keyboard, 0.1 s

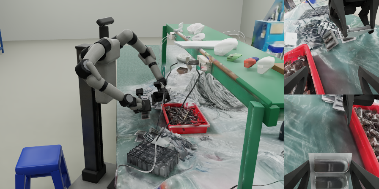R 18 726 1719, 27 57 77, 96 -25 -15, 58. L 108 715 1795, -27 30 -91, -90 27 35, 75. Camera 840, 0 34 94, 100 0 0

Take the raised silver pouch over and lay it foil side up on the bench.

R> r5 w4 i4 l1 x5 L> a4 r1 k2
